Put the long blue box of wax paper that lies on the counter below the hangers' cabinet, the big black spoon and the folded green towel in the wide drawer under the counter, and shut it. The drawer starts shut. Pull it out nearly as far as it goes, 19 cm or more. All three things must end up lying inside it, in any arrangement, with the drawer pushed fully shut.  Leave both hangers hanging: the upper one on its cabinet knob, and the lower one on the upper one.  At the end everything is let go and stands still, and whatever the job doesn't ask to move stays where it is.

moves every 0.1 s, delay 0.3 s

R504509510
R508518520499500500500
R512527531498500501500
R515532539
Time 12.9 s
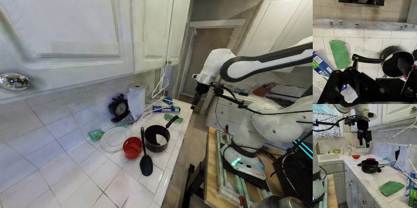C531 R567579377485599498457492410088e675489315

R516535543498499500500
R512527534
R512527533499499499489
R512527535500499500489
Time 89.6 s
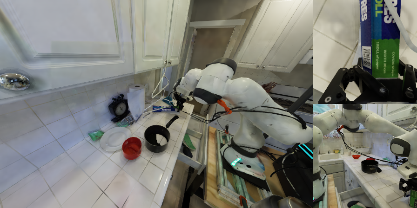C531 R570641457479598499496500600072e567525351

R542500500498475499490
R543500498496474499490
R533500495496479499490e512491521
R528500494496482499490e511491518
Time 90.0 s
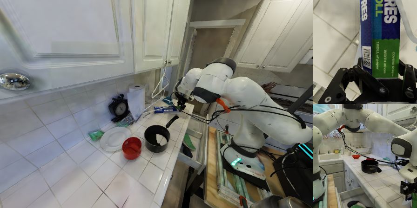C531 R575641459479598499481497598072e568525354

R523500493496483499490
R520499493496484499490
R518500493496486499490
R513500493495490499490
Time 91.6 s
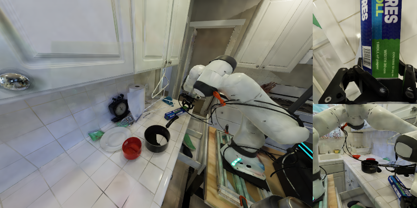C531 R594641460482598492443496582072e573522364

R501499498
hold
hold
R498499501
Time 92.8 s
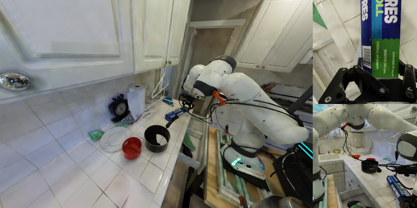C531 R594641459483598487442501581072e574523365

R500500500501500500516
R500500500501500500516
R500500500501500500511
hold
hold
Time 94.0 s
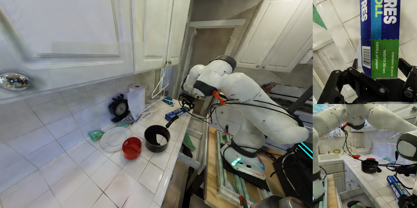C531 R594641459483598487442500581088e574522365

R480503482505499493500
R468503474506499491500
R461504468507499489500
R461504467508500488500
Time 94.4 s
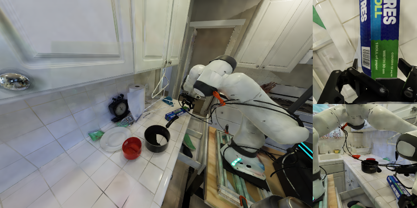C531 R593641459484598489442500581088e573522363

R475503476506500490500e490500458
R479503479507501490500e492503460
R481503481507501490500
R477503478507501488500
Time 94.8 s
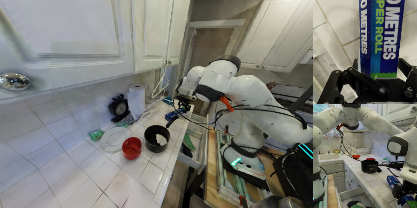C531 R580642450492600495440500580088e569522349

R482503482506500489500
R479503480506499488500
R481504482507499487500
R482504484507500487500
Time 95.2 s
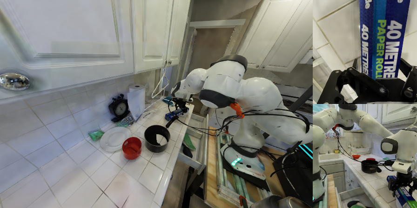C531 R571642442499600501441498581088e567522336

R485504487507500488500e494519468
R492503493506500489500e495516477
R495503497505500491500
R497503499504500492500
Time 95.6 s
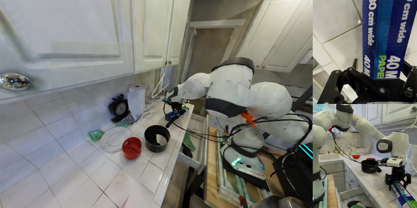C531 R563643435506600506441499580088e566524326

R497503499504500493500
R496503500504500493500
R495503500504499493500
R495504500503499493500
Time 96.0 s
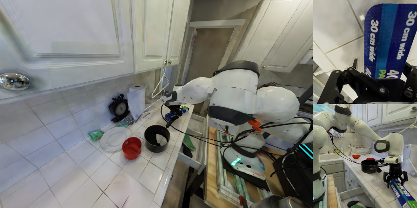C531 R559643431512599510441499580088e566526319

R495504501503499493500
R495504502503499494500
R497503503503499494500
R499503505502500495500
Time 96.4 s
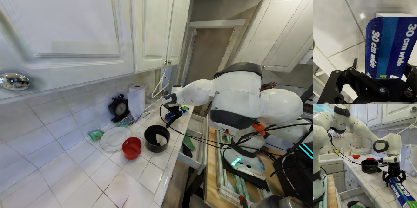C531 R557643429514598512440499580088e566527316

R501503506502500495500
R501503507502500496500
R501503507501499496500
R501503506501499496500
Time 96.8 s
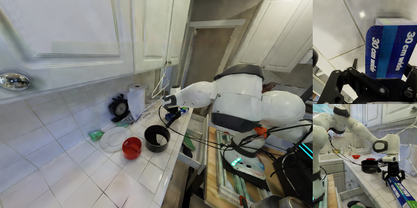C531 R556643428516598513440499580088e566528314

R501503506501499496500
R501503505
R501503503
R500503501
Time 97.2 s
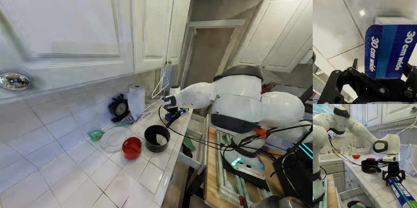C531 R556643429518597514440499580088e566529314

hold
R500500498
R499499497
R499499497
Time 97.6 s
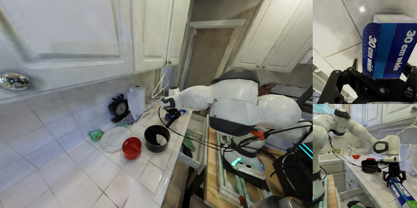C531 R556644430520597516439500580088e565532314

R499499497
R499498498
R499498498
R499498498
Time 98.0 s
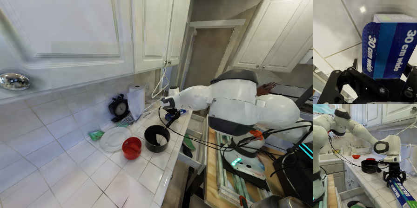C531 R556644430521597515440500580088e564532314

R499498498
R499498498500500501460
R499498498500500501460
R499498498500500501460
R500498499500500501460
R501500498500500500460
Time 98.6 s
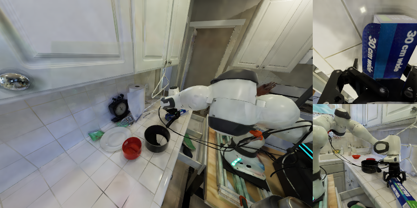C531 R556644430520597515440500580082e564532314

R502500499500500500460
R502500499500500500460
R502500499
R502500499
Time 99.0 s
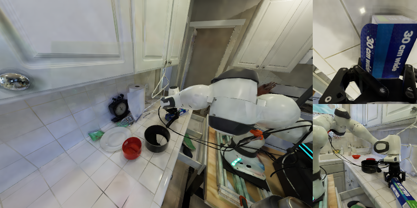C531 R555644430520597515440500580071e565531315

hold
hold
R502489499
R504478499
R507466499
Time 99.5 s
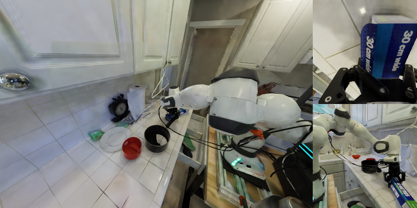C531 R556644430520597514440500580071e565531314

R509457499
R524455498499497501490
R537455498497495501490e522461495
R547468498496493501490e522462500
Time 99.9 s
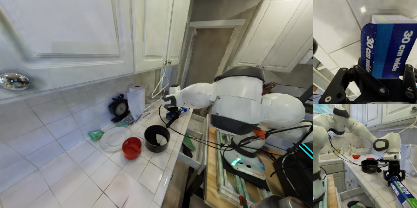C531 R558639430520597515440500580071e566528313

R550479497495492502490
R547488498496491502490
R545493501497491502490
R544496503499490501490
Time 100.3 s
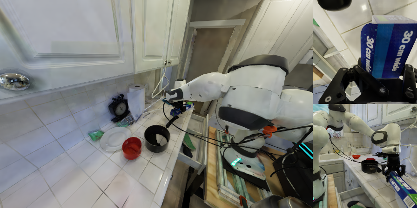C531 R568627430521597513437503578071e571521311

R542498505500490501490
R543499508501490501490
R543500510501490501490
R543500512501490501490e512479523
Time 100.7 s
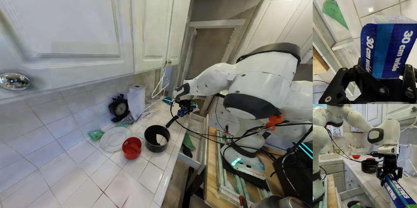C531 R584627427519598508432507573071e574514314

R543501513501491501490e512479527
R544501513501491502490
R544502513500491501490
R543502513501491501490
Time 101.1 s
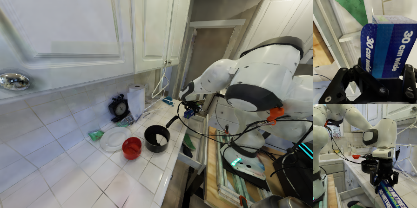C531 R598629425519598506426510566071e577509318

R540501514501491501490
R534500514502492500490
R528499515503493500490
R520498516503495499490
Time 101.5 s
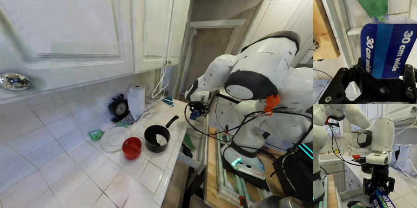C531 R611632425518598504421512560071e580504325

R517497516504496499490
R515497516504496498490
R515497517504496498490
R515497517504496498490
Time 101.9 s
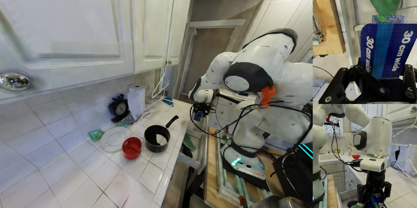C531 R620633424516599502418512556071e582501331

R515496517505497498490
R515496517505497498490
R514496517505497498490
R512496517505498498490
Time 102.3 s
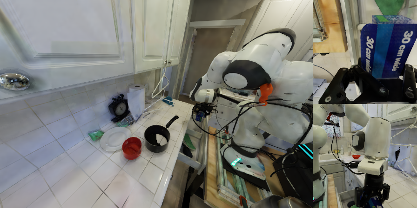C531 R623634424516599501416513553071e583500333

R509495517505498498490
R507495517505499498490
R505494517505499498490
R505494518505499498490
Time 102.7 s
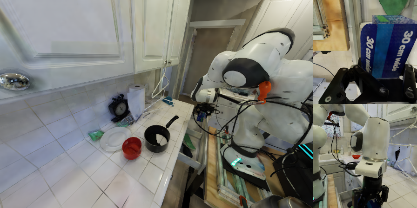C531 R625634424516599501416513552071e584500335

R506494518505499498490
R505495516504499498490
R502496512503499499490
R500497508
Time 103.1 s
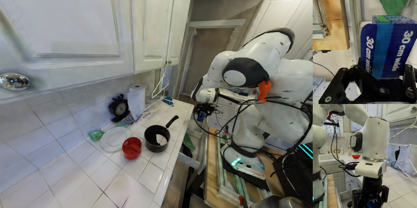C531 R626634424516599503415513552071e585499336

R499498504
hold
hold
hold
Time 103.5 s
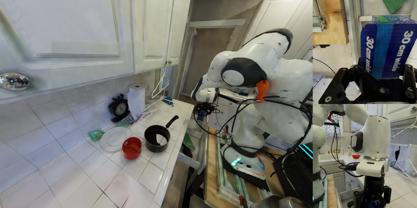C531 R627633428517598506415512551071e584499337

hold
R499512496499500500490
R497524492498499501490
R497536489497498502490
R496542488497497503490
R495544489496496506490
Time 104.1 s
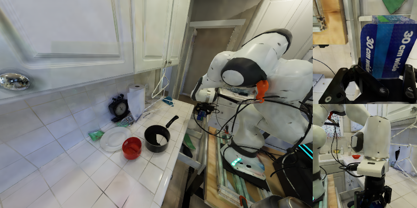C531 R626634428517598505415512551071e584500338

R494544490496495508490
R494543492496493511490
R495541494496492512490e514508553
R497534498496489510490
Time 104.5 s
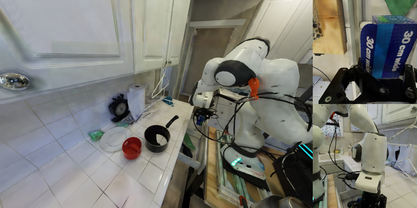C531 R626647423516599502413513547071e582503347

R499527501497487507490
R500518504498485504490
R500514503498484502490
R501511502498483500490
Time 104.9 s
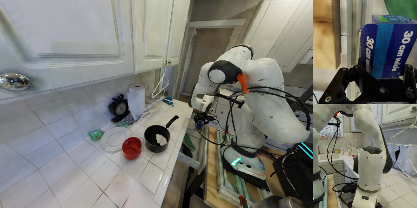C531 R625660420506600498408507539071e584506360

R502509502498483499490
R503508504498483499490
R505506506497484499490
R506506508498484499490
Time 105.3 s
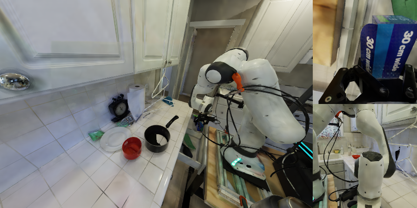C531 R626663421505600497403505523071e585509366

R506506510498483499490
R505508513498483499490
R505509515499483499490
R504512518501483500490e503511518
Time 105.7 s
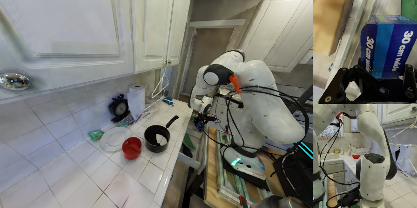C531 R627665423506600497400507507071e583511367

R503514520502483501490e505511521
R501516521504484503490
R499516522506485504490
R497517522507486505490
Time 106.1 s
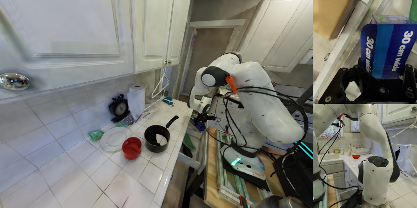C531 R627667427507600498401507489071e583514370

R496518521508486505490
R494518519509487506490
R493518517509487506490
R491519515509487506490
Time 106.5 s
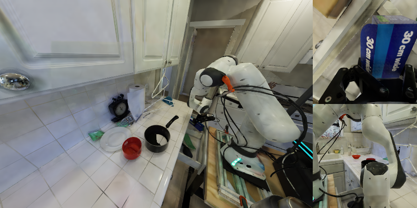C531 R627672432502600504403503475071e585517376

R489519514508487507490
R489521512507488506490
R490522511505490504490
R492521509503492503490
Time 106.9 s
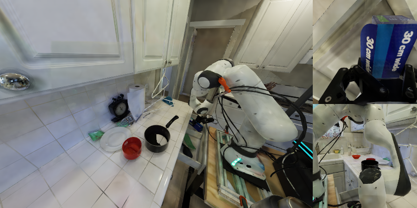C531 R625677436495599513407500463071e585521380

R493517507502494502490
R494514506502495502490
R495512506501496501490
R495510506501497501490
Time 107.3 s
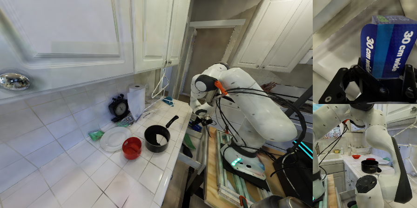C531 R623682438491598517411500454071e583526382

R495510506
R495510505501498501490
R496509504
R496507503
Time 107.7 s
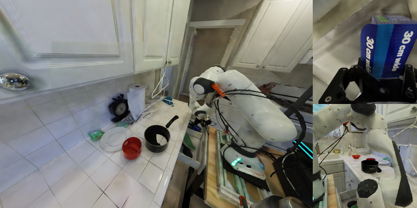C531 R622686439491598517413501451071e582530383

R496505503
R496504502
R496503502
R497502502
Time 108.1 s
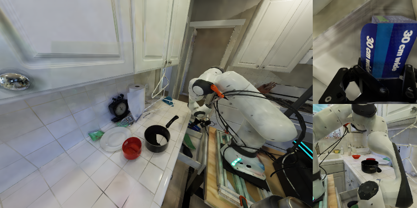C531 R622688440491598518413501450071e581532383

R497502501
R497501501
R498501501
hold
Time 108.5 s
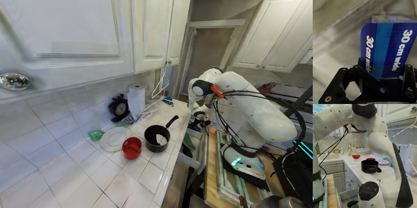C531 R622688440491598518414501450071e581533384

hold
hold
hold
hold
